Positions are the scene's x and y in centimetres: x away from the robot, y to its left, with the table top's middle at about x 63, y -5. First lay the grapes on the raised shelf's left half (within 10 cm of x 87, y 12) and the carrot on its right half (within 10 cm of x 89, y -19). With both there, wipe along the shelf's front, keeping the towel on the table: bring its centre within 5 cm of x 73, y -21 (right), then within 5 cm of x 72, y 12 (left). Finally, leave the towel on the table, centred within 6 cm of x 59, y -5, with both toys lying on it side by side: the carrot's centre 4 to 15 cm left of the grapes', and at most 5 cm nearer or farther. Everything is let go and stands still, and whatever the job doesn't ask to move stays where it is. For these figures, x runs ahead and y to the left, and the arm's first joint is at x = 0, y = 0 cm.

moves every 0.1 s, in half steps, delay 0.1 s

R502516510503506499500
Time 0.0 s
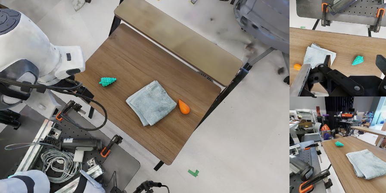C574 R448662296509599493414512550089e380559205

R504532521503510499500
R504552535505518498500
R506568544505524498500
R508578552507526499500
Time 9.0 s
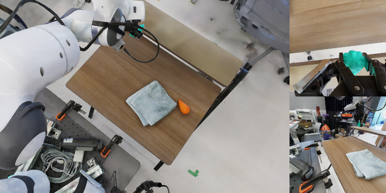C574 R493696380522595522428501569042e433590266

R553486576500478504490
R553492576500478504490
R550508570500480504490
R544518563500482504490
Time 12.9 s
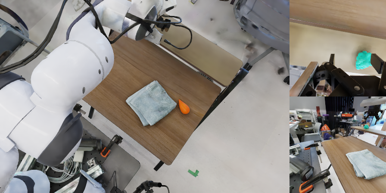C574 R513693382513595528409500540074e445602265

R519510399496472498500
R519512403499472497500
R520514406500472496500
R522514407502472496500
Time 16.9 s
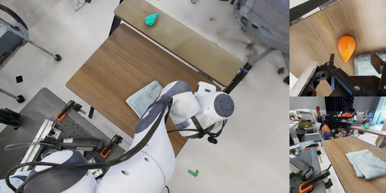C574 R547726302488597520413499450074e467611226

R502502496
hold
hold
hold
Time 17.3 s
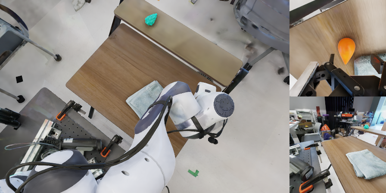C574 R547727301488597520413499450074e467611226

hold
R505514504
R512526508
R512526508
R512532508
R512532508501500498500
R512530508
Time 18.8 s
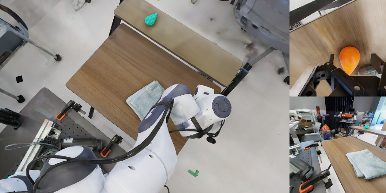C574 R548736301487597518413498450074e469618228

R511506509502498495460
R511504509502498495460
R509504509502498495460
R510504507503498497460
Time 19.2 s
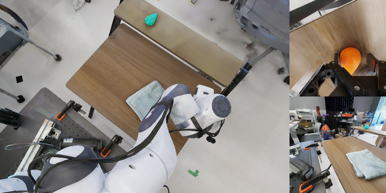C574 R548737302487597518413498450049e469619228

R508504506503498497460
R505504502503498499461
R503504503503500499464
R499504502500500500464
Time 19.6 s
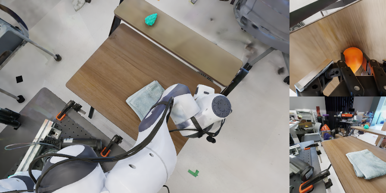C574 R549737302489597519413500450036e469619228

R499504502500500500464
R497504501
R497504501
R497504501
R497504501
R497504501
R497504501
R497504501
R497484501
R497464501
R499436508502510501490
R500408515504520502490
R502388529504536500490
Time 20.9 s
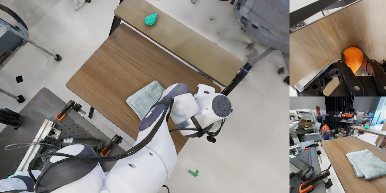C574 R551734304490597521412501452036e469618229

R499378537504546500490
R493384545504552502490
R489392550503556503490
R490402552503558503490
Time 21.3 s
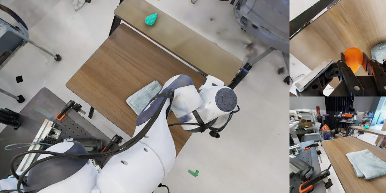C574 R554721311495596526405503470036e467612230

R492410553503558503490
R494416552504558502490
R496418553504558502490
R497420556501558503490
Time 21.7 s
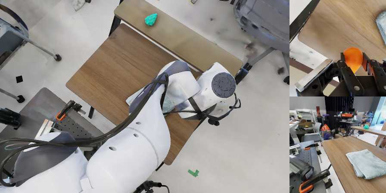C574 R555710322503595530400504497036e464607235

R499422556501558503490
R503426561504558502490
R508428565504558502490
R511438568505558502490
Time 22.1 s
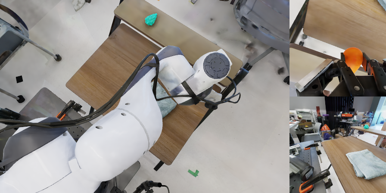C574 R556701334512595530404504527036e460605243

R514444572505558502490
R517458575505558502490
R519472579507558503490
R519494574507554503490
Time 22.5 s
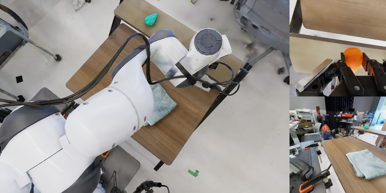C574 R558695344520594529413503549036e457606251

R520512564505550502490
R519514541503538503490
R519520526503532503490
R520520513503528503490
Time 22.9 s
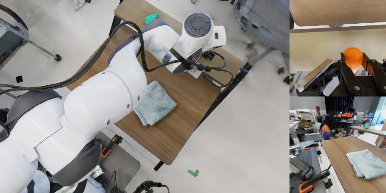C574 R559697356526593527425502567036e455613260

R518520504502526505490
R516518498500520504490
R511516496498514504490
R508514493498510504490
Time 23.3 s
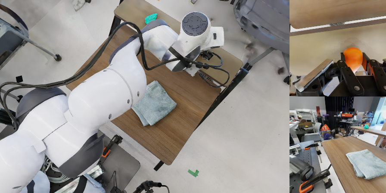C574 R560701358528592526430501571036e455618262

R507510490498510504490
R508508488498510504490
R508508488498508504490
R506504487498508504490
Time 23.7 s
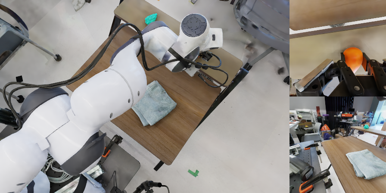C574 R560703359528592526431501572036e455620263

R506502487498508504490
R504500486498508504490
R504502486498508504490
R504502486498508504540
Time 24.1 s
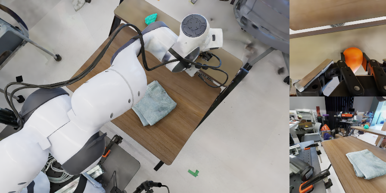C574 R561704359528592526431501572036e455621264

R504502486498508504540
R504502486498506504540
R503500488498504504540
R502496490498502504534
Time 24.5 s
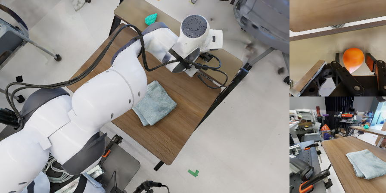C574 R561705358528593525433500574065e455622263

R501494494499502502524
R499496497499500502514
R496498500
R495498502
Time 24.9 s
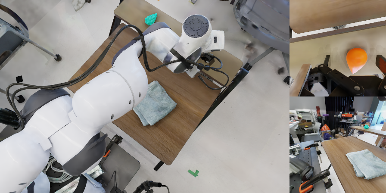C574 R562704357528593524434500575089e456622263

R497500503
hold
hold
hold
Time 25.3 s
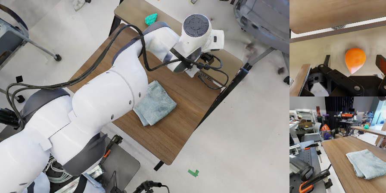C574 R561704357527593525433500575089e455621263

hold
R494482495
R488464488
R467456470
R447452452497496501500
R428468435497496503500
R416484423494494504500
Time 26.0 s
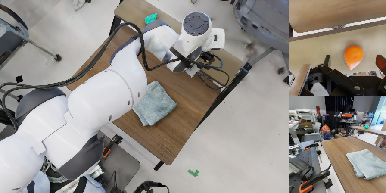C574 R558699355527593525433500574089e454614260

R411502414494494504500
R408514413494492504500
R408522413497492503500
R409526413497492503500
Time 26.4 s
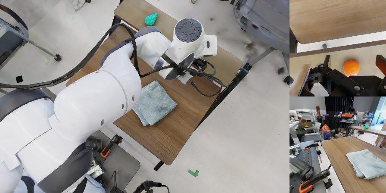C574 R549701346523595522431500573089e452601255

R410526412497492503460
R412524412496492500460
R415522416496492500460
R415520416497492501461
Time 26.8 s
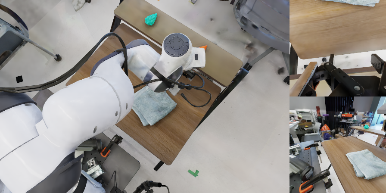C574 R538707336520596520429500571064e449593251

R417520417497492501472
R419520416497492501482
R421520417497492501492
R421520417498492499500
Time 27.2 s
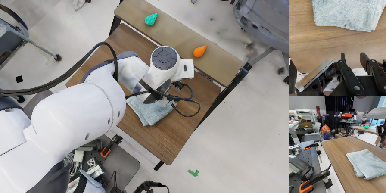C574 R529712328517597518427500569036e446588247

R422520419498492499500
R422520419498492499500
R443508437501494498500
R449508442501494498500
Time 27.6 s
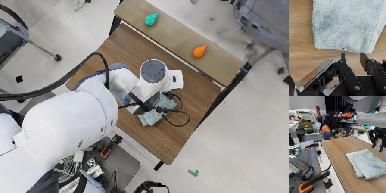C574 R518718318514598516425500566035e444584244

R454506446
R457508448501496498500
R465504456
R472504464
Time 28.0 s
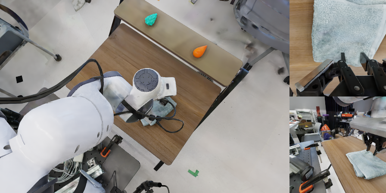C574 R513721314512598516424499565035e443583243

R479504469502496496500
R483504470
R486504472
R488504473
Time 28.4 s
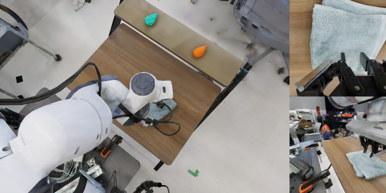C574 R510724311511598516423499564035e443582242

R490506474
R490506474
R494506475
R496502479
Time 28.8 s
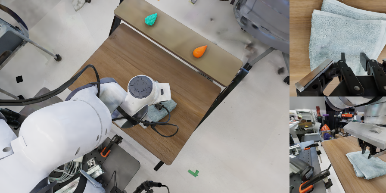C574 R509725310511598516423499564035e443582242

R500500480
R501498483
R501496483
R500496485
R500496485
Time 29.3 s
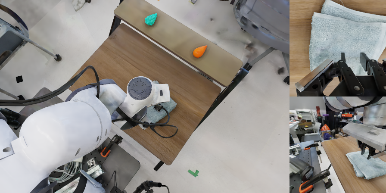C574 R508726309511598516423499564035e443582242

R500496485
R499494488
R498492495
R496490498
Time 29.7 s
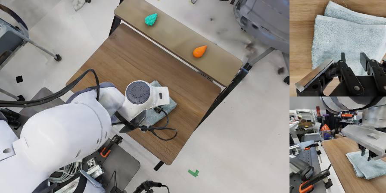C574 R509727307513598517423499564035e443582242

R497492501
R497496501
hold
hold
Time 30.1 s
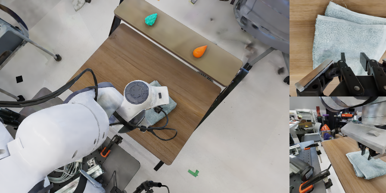C574 R508725307514598517422500563035e442581242

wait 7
R506516507
R512528512
R515540515
R520548520
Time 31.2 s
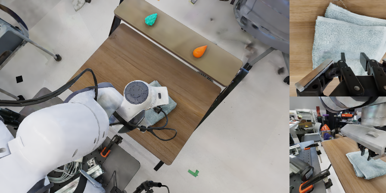C574 R508726307513598516422500563035e443582242

R520548520
R518546519
R517540516
R514534513
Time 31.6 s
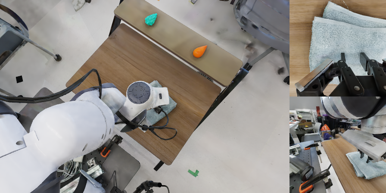C574 R509732308513598516422500563035e445585245

R510532511
R509530510
R522530514
R537530521
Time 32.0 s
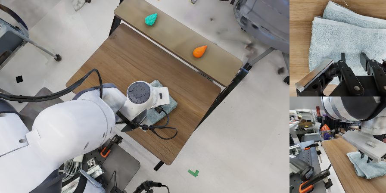C574 R510732308514598516422500563035e446586245

R559530531
R578530537
R589528540
R598528541
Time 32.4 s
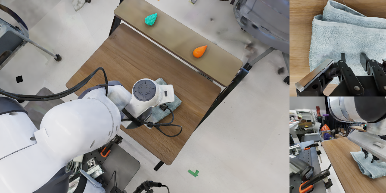C574 R516732312515597517423501564035e448589247

R601526543
R601526543
R595526542
R586526538
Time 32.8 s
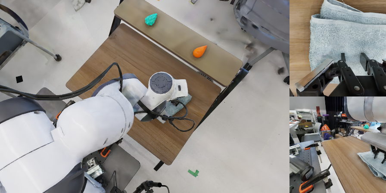C574 R529733317516598516423502564035e452596248

R574526535
R552526526
R543524521
R538524517
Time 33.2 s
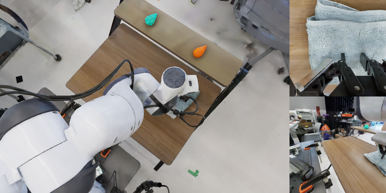C574 R539733321516597516423502564035e456603250

R536524514499498506500
R534524513
R530522511
R528524510
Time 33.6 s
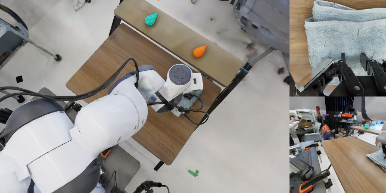C574 R543733323515598515423502563035e457606251

R526522510
R526522510
R521522507
R515522505
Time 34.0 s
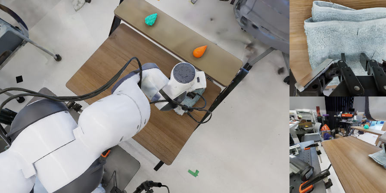C574 R546733325515598515423502563035e458609251

R510522502
R506522501
R504522500
R503522497
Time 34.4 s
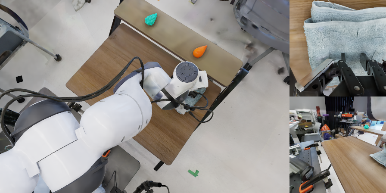C574 R547733325514598515422501563035e459611251

R500520496
R498520495
R498520495
R498520495
R498520495
R498520495
R498520495
R498520495
R485520504
R475520513
R453520527
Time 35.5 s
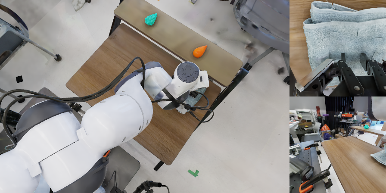C574 R548733326514598516422501563035e459611252

R433520542
R415520552
R406518554
R401518550
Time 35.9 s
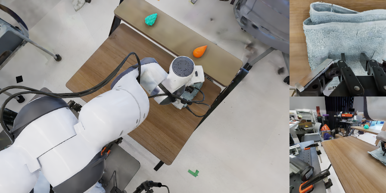C574 R541734334513598517421500562035e457611255

R400518543
R402518537
R402518533
R403518531498506499500
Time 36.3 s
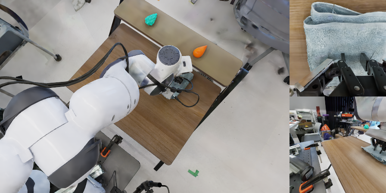C574 R529734344513598517421499561035e453609260

R403518531
R403518531
R401518530
R403518531
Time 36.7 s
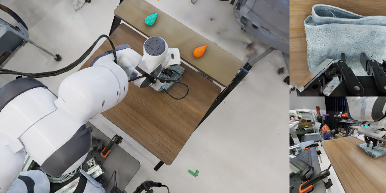C574 R520734351513598518421499562035e449607264

R404518529
R405518530
R407518531
R407518531
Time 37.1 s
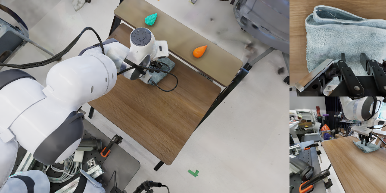C574 R507734360512598518422499562035e443606269

R408518529
R410518530
R410518530
R416518526
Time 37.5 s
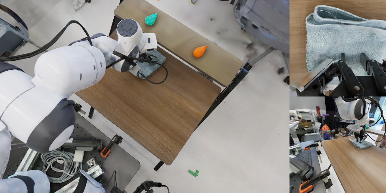C574 R497734368512598518422499562035e439605273

R425518521
R436518515
R455518502
R463518499
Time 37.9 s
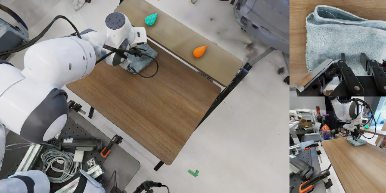C574 R487734374512598518422499562035e434605277

R469518497
R469518497
R470518498
R470518498
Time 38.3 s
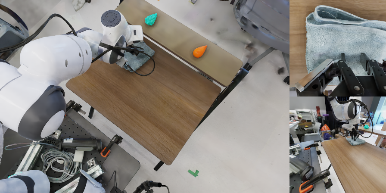C574 R483734376512598518422499562035e432605278

R473518497
R475518497
R477518496
R481518494
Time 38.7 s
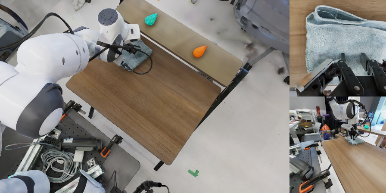C574 R481734378512598518422499562035e431605279

R486518492
R490518489
R492518488
R492516488
